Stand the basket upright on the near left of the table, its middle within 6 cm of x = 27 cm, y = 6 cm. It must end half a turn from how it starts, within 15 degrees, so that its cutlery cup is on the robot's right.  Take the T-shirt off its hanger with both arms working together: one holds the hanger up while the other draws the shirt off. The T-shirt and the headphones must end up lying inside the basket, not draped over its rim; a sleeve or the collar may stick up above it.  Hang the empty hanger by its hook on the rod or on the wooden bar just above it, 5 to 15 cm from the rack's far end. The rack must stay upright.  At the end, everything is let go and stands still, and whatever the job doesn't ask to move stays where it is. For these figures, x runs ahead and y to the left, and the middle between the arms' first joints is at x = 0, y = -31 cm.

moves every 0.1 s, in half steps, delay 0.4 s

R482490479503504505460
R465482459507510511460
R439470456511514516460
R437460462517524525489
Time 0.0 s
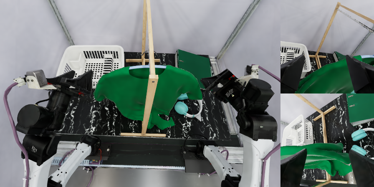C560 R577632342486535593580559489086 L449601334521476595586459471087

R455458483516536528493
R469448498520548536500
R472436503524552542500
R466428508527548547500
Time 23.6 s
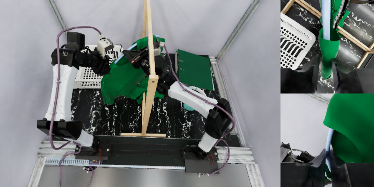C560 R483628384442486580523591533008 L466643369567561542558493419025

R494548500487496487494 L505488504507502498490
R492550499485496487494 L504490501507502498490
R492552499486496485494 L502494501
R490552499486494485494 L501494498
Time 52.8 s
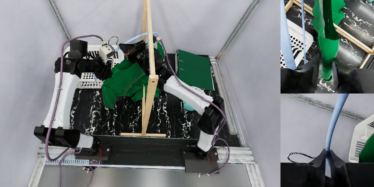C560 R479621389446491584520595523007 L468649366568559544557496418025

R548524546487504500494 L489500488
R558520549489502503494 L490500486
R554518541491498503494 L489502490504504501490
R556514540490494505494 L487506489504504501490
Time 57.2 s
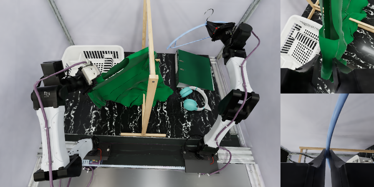C560 R592621430473499596506600503007 L453637348561546564552538423025

R497504501496498507494 L469434485535500516490
R497504501496498507494 L455430489542498520490
R499504502496500505494 L448426493547500522490
L444436503549502525490
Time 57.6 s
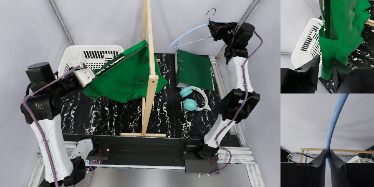C560 R595621431474499596505600503007 L449626345555538575552555434025

L445438507550506527490
L448436516549512529490
L447438527547516530490
L454450529536516525490
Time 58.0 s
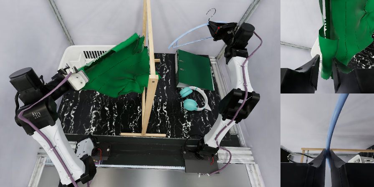C560 R594622431473500596503600501007 L439617343544527586551571452025

L446458541529516520490
L437462549525514519490
L427460554525512521490
L437472544518508516490
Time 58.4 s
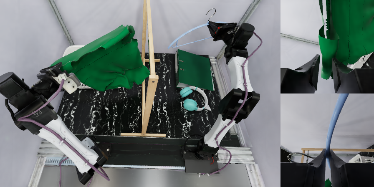C560 R594622431473500596502600501007 L429608345538513592540587471025

L436472548514508515490
L437472551510508514490
L432466558511508516490
L444470547509506516490
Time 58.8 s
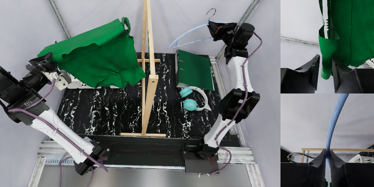C560 R594622431473500596502600501007 L421602351542505591528594482025

L451476551510506514490
L457478559510506514490
L460464565513508519490
L460468582511506516490
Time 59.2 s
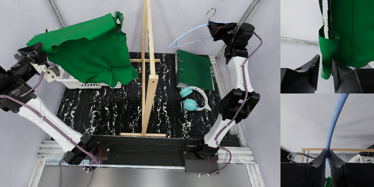C560 R594622431473500596502600501007 L411598359545503589521597486025

L457480591510504514490
L463492585507500511490
L469490587507498511490
L470488589508494509490
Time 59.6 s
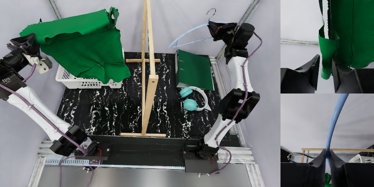C560 R594622431473500596502600501007 L404595368548502588514599491025

L476490585506494508490
L474496584504494506490
L472498577503492505490
L473498569503492505490
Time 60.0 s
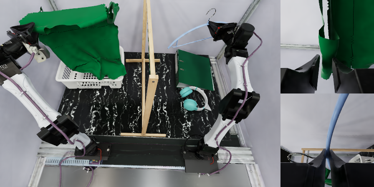C560 R594622431473500596502600501007 L401593381552501585508599494025

L477500562503492505490
L480502548501492503490
L480506540499492502490
L480506534498494499490
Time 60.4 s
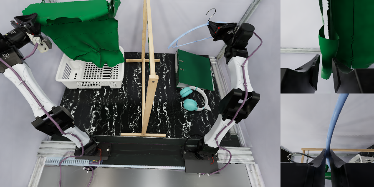C560 R594622431473500596502600501007 L400592393554500584505600497025

L482504530499494502490
L482508530498494499490
L484512530496494499490
L484510530496494499490
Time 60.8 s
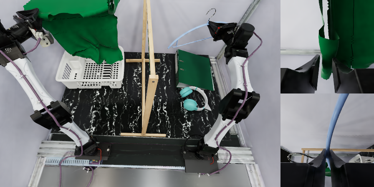C560 R594622431473500596502600501007 L400592400554499584503600499025

L484510528496494499490
L482514522494492498490
L484516518493492496490
L483516513493492496490
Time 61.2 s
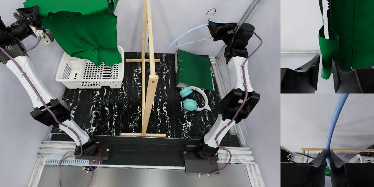C560 R594622431473500596502600501007 L399591403555499584501600501025

L484514511494492498490
L484514511494492498490
L484514511495492496490
L486514510495494496490
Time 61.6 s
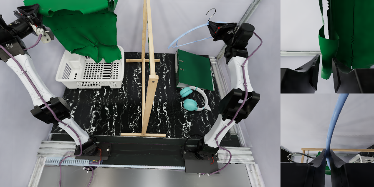C560 R594622431473500596502600501007 L399590404555499584501600501025

L491512508495496496490
L494512506
L496508505
hold
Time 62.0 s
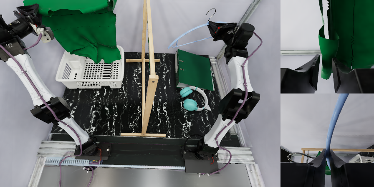C560 R594622431473500596502600501007 L398591405553499585501600501025

L504492495
L506488494
L506490494
L506490494
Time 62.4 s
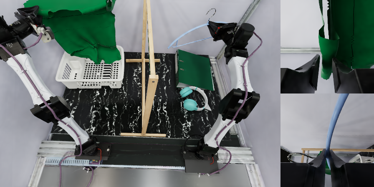C560 R594622431473500596502600501007 L397594407551501586503600497025

L504492495
L504492495
L504492495
L504492495
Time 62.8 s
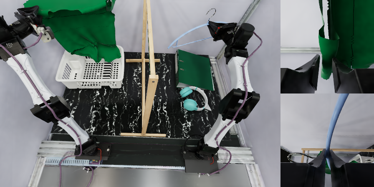C560 R594622431473500596502600501007 L397593407551501586503600497025

L504492495
L504492495
L504492495
L503494497
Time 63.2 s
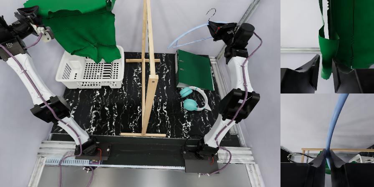C560 R594622431473500596502600501007 L397593407551501586503600497025

L503492497
L503494497
L503494497
L503498497
L503498497
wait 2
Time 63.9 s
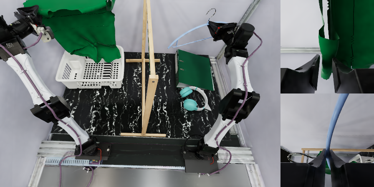C560 R594622431473500596502600501007 L397593406551500586503600498025

hold
hold
L499504502
L499504502
L499504502
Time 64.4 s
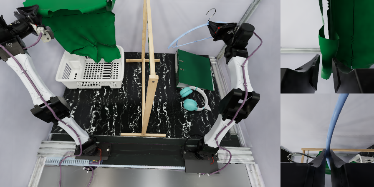C560 R594622431473500596502600501007 L397592406552500586502600499025

L499504502
L497504501
L499534497
L500564494
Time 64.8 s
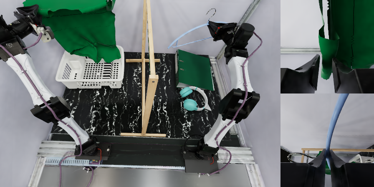C560 R594622431473500596502600501007 L397592406552500586502600499025

L501560492498502499490
L501552490504502506490
L499548489508502507490
L499568489504502506490
L498576487504504506490
L497572484508502507490
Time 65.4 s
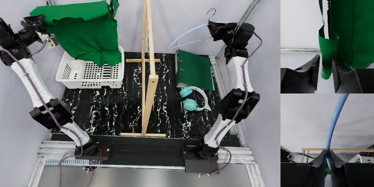C560 R594622431473500596502600501007 L398602405552502585505600494025

L495570484508502507490
L492570474506500506490
L492566468508500507490
L490558467506498506490
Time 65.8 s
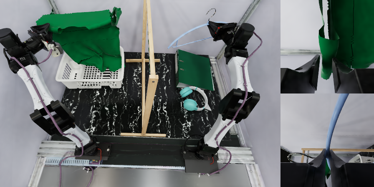C560 R594622431473500596502600501007 L400613403554502584506600494025

R477496501500500506494 L492558461506498506490
R453490503499502510494 L491560457506498506490
R444488503500502513494 L490558461504498506490
R430486502499502516494 L489564458503496505490
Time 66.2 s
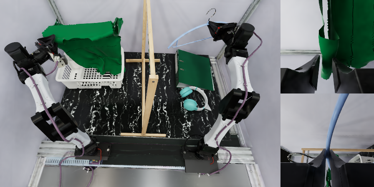C560 R594622431473500596502600501007 L401625399554502584506600494025

R429482499497506520494 L491566457504496506490
R446484499495508522494 L492564460503496505490
R440480497496510524494 L491568457
R437472494496510524494 L491568457503496505490
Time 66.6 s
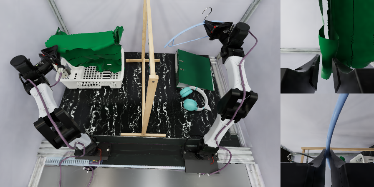C560 R587621432472499596501600501007 L401634392553502585505600495025

R448472493497510522494 L490566461
R440468491499510523494 L489570488
R435464491500510525494 L488566517501502504490
R452462492501510523494 L487560527
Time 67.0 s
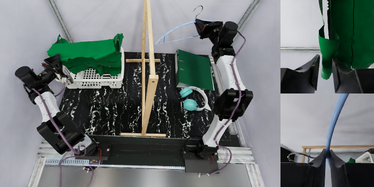C560 R576620434472498596494600500007 L402643385552501586504600496025

R444458492501510523494 L484572547496504501490
R441454495502510526494 L486574561494506500490
R454456497501510522494 L489564558494506500490
R442468502498508525494 L484560566493504502490
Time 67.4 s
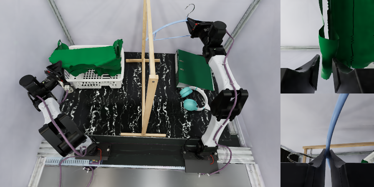C560 R564620434474498597487599498007 L402650382551501586502600498025

R438486509494510525494 L479548571496502505490
R453502514491510522494 L479538565
R442508515489508522494 L478554560497500503490
R439504513488508523494 L480564554495500503490
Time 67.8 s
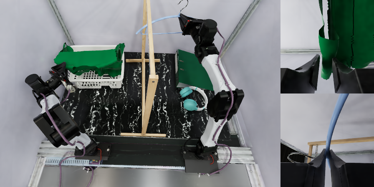C560 R553613433476493597479598502007 L401660389555503584502600495025

R454498512491510520494 L480552548
R442496508491508522494 L483556526494498504490
R438500509489508522494 L485566499491496501490
R452500511489510520494 L486568491489496501490
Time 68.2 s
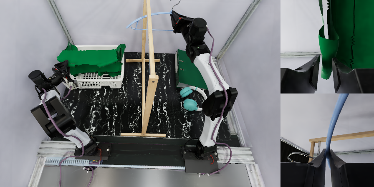C560 R542610434478491597471596502007 L401664396557504582500600494025

R450506511487508519494 L489582477484496499490
R452512511485508518494 L490590467482496498490
R473514512487508515494 L489600456480494496490
R486520510488506511494 L489600452478494495490
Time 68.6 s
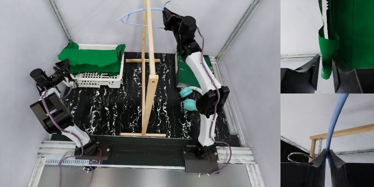C560 R531607435480489597463593503007 L400666399558504581496600498025

R502528507485504506494 L491590463479496493490
R512522508488504504494 L492578479480496491490
R510520508491504503494 L495572490473488493540
R508516507492504504494 L497570497466480495540
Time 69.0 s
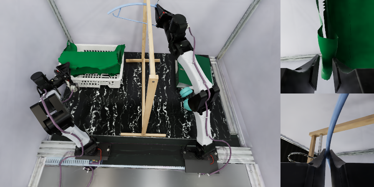C560 R523604435483488598456590504007 L400670396558506581492600499026

R509514505493502502494 L496568501456468498540
R507510504 L497552503454462504514
R503508503 L498546506453460508509
L494550506451456509506
